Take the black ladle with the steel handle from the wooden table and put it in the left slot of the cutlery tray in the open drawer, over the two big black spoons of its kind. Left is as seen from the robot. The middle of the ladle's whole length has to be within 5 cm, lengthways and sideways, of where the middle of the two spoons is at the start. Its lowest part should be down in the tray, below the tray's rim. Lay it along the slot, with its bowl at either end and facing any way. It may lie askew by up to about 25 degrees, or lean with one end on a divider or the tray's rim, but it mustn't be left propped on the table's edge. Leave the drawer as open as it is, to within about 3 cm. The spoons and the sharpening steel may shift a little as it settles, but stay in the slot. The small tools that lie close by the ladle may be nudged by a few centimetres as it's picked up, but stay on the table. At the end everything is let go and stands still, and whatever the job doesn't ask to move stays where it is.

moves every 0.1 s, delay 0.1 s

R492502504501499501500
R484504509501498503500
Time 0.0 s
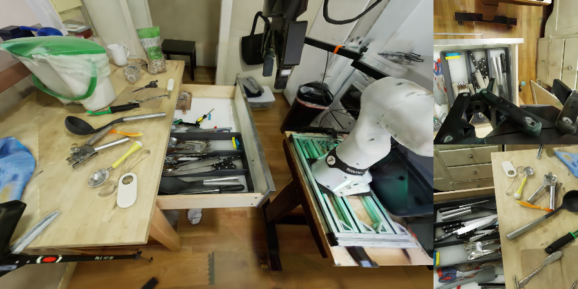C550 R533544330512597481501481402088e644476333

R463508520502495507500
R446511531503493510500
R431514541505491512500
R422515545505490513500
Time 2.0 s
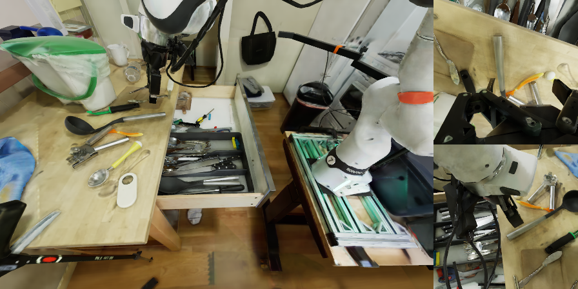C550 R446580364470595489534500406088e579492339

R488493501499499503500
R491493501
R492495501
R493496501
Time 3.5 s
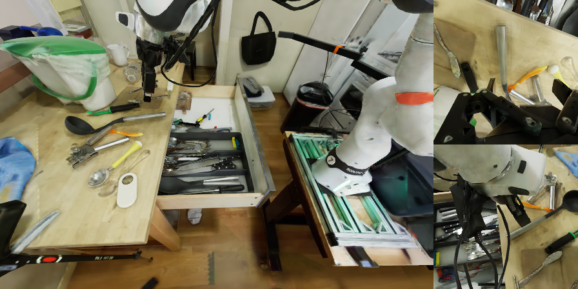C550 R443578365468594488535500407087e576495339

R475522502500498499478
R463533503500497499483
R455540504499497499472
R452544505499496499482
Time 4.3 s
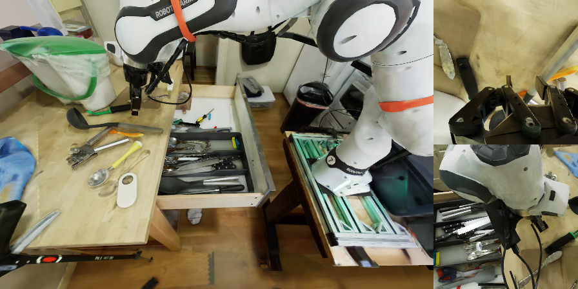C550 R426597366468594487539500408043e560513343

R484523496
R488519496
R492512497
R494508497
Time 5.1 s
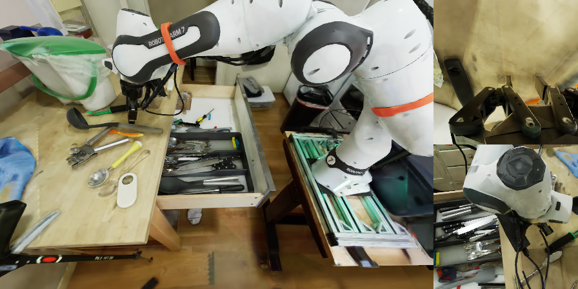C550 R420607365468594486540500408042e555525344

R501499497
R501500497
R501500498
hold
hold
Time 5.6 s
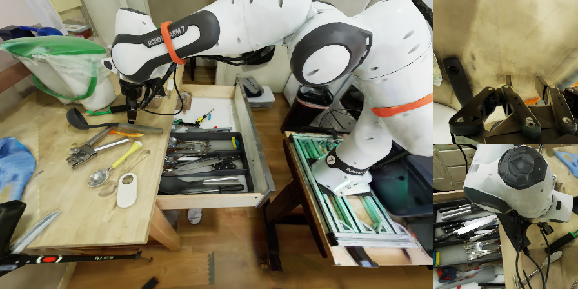C550 R420607365468594486540500408042e554525344

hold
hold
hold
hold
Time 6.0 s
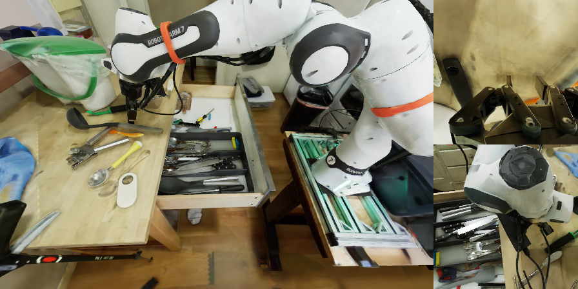C550 R420607365469594485540499408042e554525344

R503494501
R505488502
R510473502
R517459503501502499500
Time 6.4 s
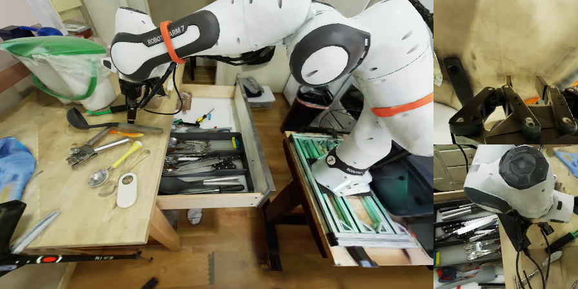C550 R419606365468594486540499408042e555525344

R523455495501509499506
R529458488501516498506
R533470480502521497509
R534479476503523498505
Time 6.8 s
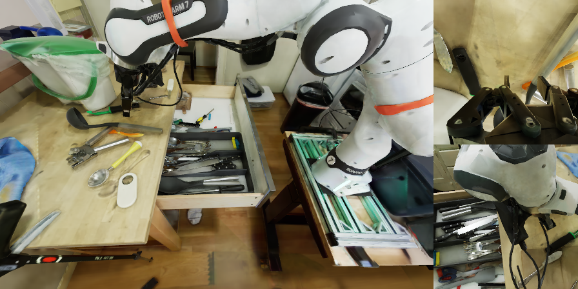C550 R421594363467593487531497405049e558518342

R533486476504524498508
R534488479504524498505
R532490485504521499506
R529490491504518500500
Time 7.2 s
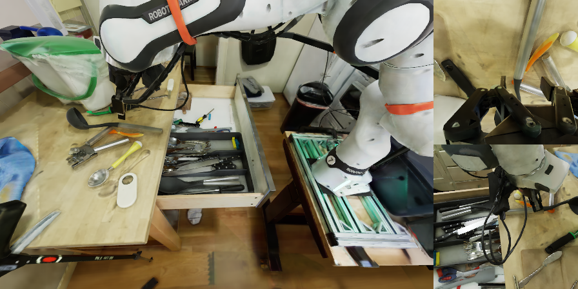C550 R425590354466594495507497400058e562509334

R525493498503511500500
R521496504503506500500
R517498507503503500500
R515498509503502500500
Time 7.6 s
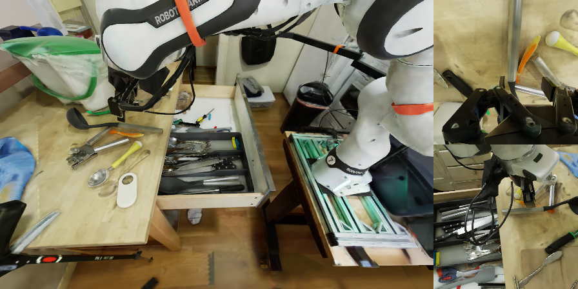C550 R428588351467594499496498400061e565505330

R513498507503501500500
R512498506503501501500
R513499503
R513504501
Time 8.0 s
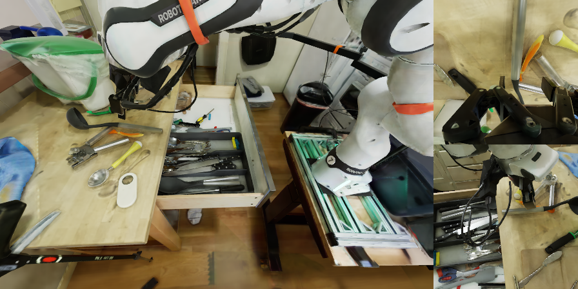C550 R429586352465594501495499400061e567503330

R512508501
R507509501
R503508502
R499504501
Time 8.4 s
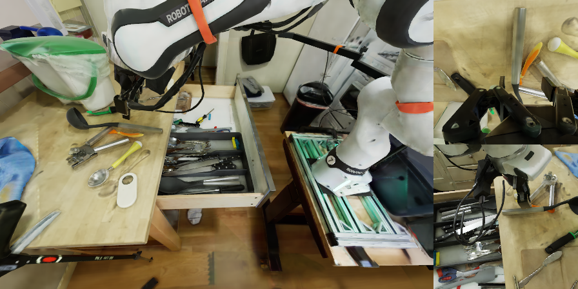C550 R432587352466594502494500400061e569501329

R497501501
R496499500
R496499500
R496499500
R497499500
R497499500
R497499500
R497500500
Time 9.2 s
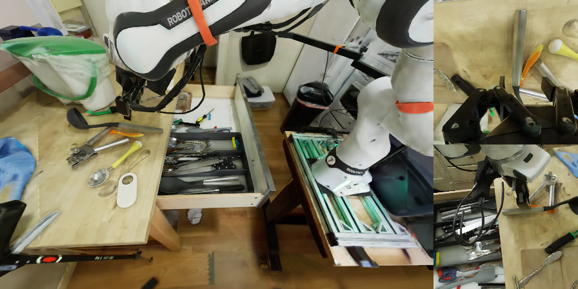C550 R432587352466594502494500400061e569501329

R498501500
R498502501
R499502501
R499502501
R499502501
hold
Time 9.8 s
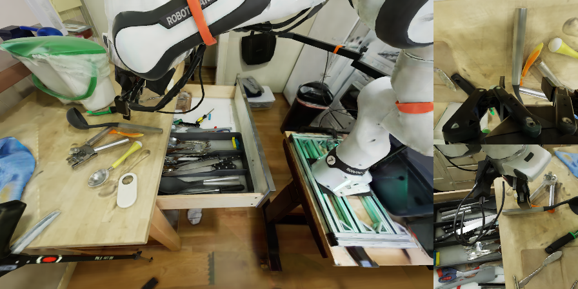C550 R432587352466594502494500400061e569501329

hold
hold
hold
hold
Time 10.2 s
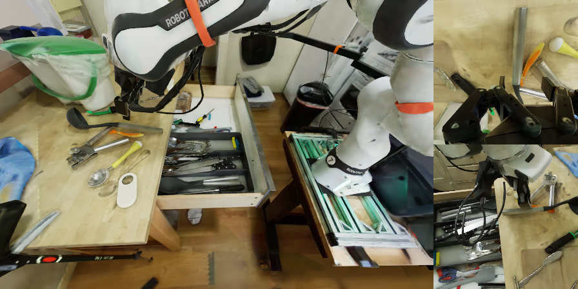C550 R431588353466594502494500400061e568501329

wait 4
R495506500500499499490
R490512502500499499490
R481525504500498500481
R473536505500498500489
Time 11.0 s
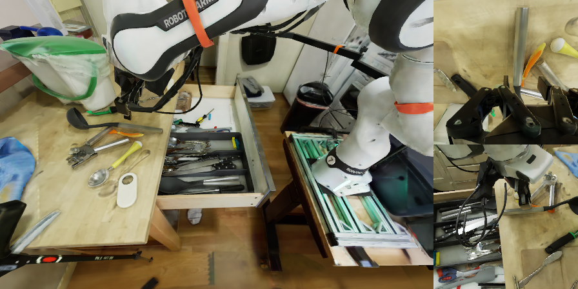C550 R431589353467594502494501400049e567503330

R472541504499498501489
R473541502
R476534499499498502500
R478526498498498503500
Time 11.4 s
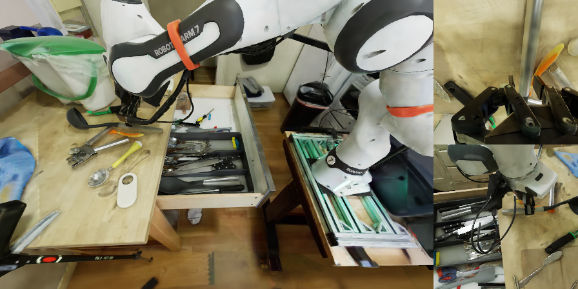C550 R426601355469595503495502400036e561511331

R482517497498498503500
R485511497498498503500
R488505497498498504500
R490501496498498504500
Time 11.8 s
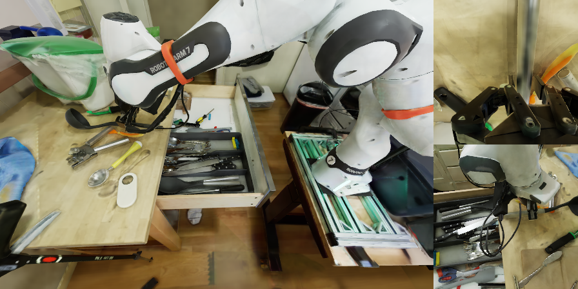C550 R423607356470595503495502400036e557517332

R492499496498498503500
R493499496498498503500
R493499496498498503500
R494500496498498503500
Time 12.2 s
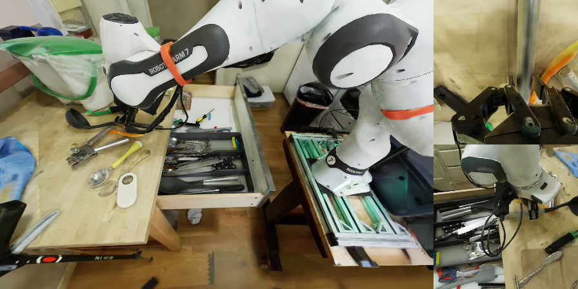C550 R422607355469595503495502400036e557518332

R495500497499499503500
R496500499
R498501499
hold
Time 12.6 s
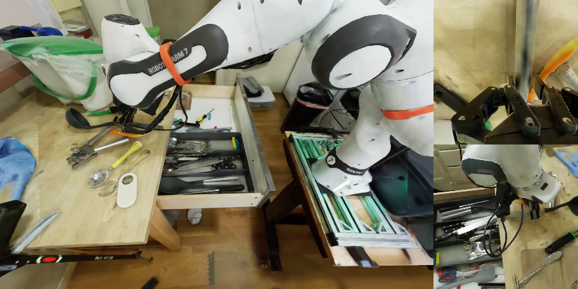C550 R421607355467594502496500400036e556518332

hold
hold
hold
R501500500500500500464
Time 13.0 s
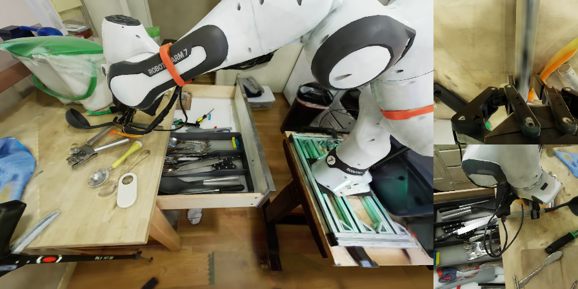C550 R421607355466594502496500400036e556519332

R501500500500500500464
R502500500500500500468
R502500500500500499478
R502500500500500499479
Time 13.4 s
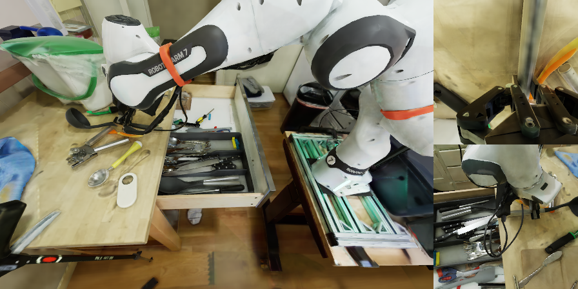C550 R420607355466594502496500400022e556519332

R502500500500500499479
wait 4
R502495500
R503490500
R505475500
R507461500
R513443498
R520431497500499499490
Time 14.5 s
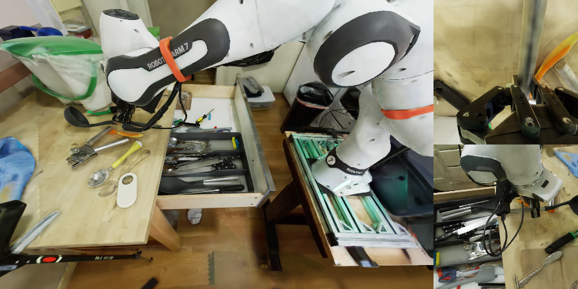C550 R421603354467594501496500400021e558516332

R541435491501498497490
R561444486502496495490
R582465479502495493490
R596481474502494492490
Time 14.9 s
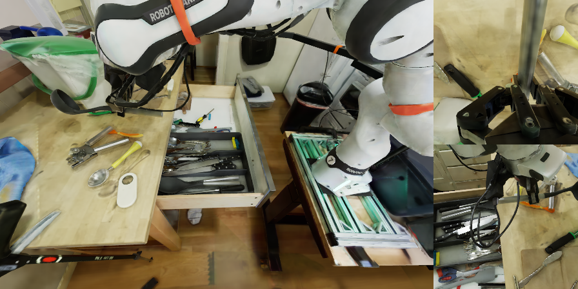C550 R428585351468595499499499400021e565505331

R606492471502494492490
R609496471502493492490
R609496471502493494490
R608495472502494495490
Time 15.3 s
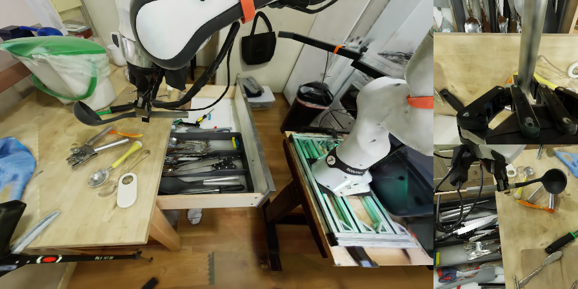C550 R453583341477597497506499400021e582490329

R606495473502495495490
R604495473502495496490
R601501475502496495490
R599507478502496494490
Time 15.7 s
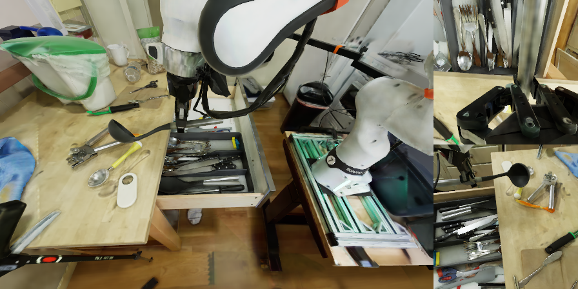C550 R480584332486599497513499401021e602479330

R592517485502497491490
R585525492503498489490
R569528500504500489490
R554528504504501490490
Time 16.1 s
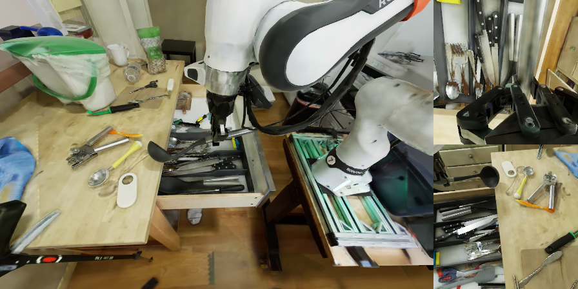C550 R503589327495600497518497402021e616476333

R537521506504501493490
R525514506504501495490
R513505506504502498490
R506499505503502500490
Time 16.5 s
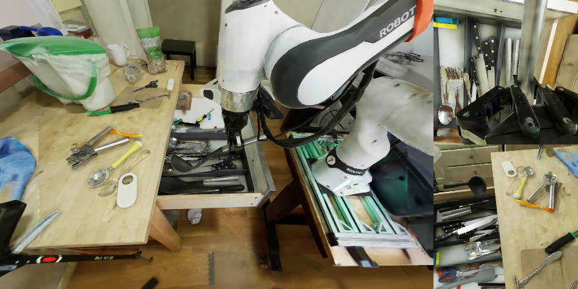C550 R517599327506600498519497402021e618475334

R503496505503502501490
R502495504503502501490
R501495504503502501490
R501495504503502501490
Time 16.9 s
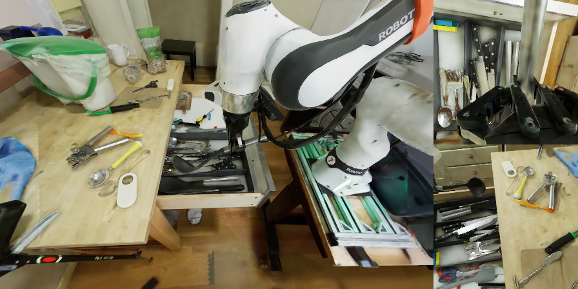C550 R518600327507600498518497402021e618475334

R501495503
R502495502
R502497501
R502498500
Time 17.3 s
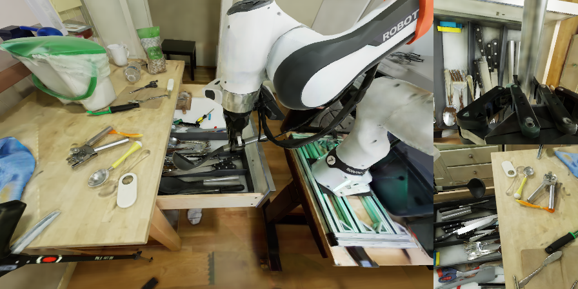C550 R518599328506600501517500401021e619475334

hold
hold
hold
hold
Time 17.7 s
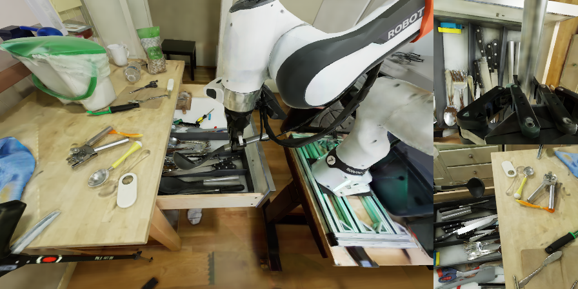C550 R519598328506600501517500401021e620475334

hold
R499508500
R498516500
R496535499
R492552499
R486566498500500503490
R480573496499500505490
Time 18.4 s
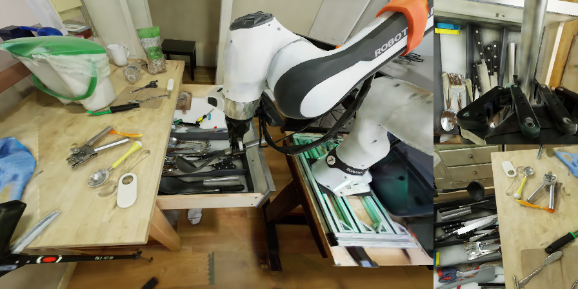C550 R520603328506600501517500401021e618475334

R472569494497500509490
R466563493496499512490
R462554494496499515490
R461548496496499516490
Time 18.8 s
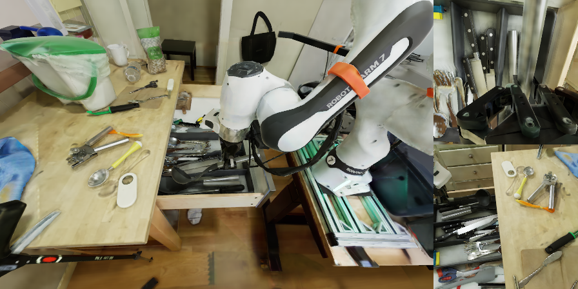C550 R513624326497600500517500401021e601480329

R465542499497500517490
R470539502497500517490
R477536504498500516490
R483535506498500515490
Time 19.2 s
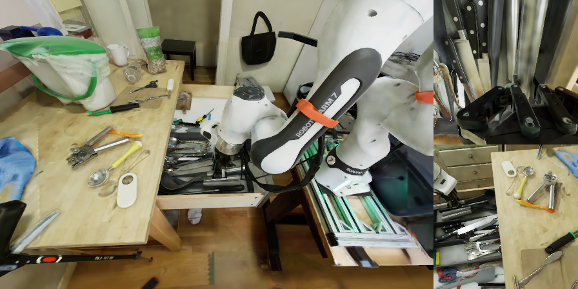C550 R504635323480598495517499401021e589485327

R488530508499500514490
R491527509499500512490
R494521509500501509490
R496517508500501507490
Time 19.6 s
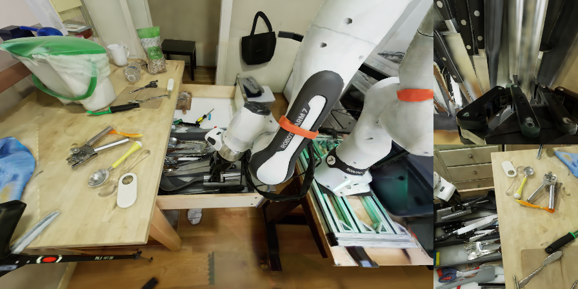C550 R501641322468595493517499402021e580491333

R496511506500500505490
R497507505501499503490
R498505506
R498504506
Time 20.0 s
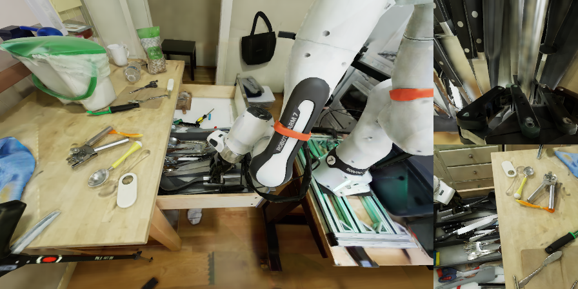C550 R501644323464593492516498401021e576494338

R498504506
R498504506
R499504505
R500504505
